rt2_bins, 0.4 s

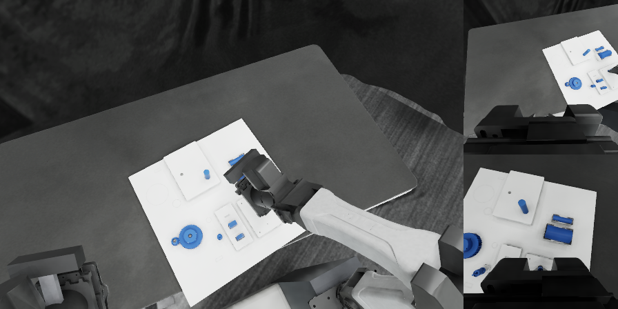R 299 -143 32, 48 17 -86, 34 -94 0, 9. L 239 236 173, 55 -15 -83, -26 -97 0, 30. Camera 147 0 762, 38 -18 -91, -43 -90 0

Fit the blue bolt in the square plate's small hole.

0 129 128 128 128 128 128 181 128 128 128 128 128 128 146
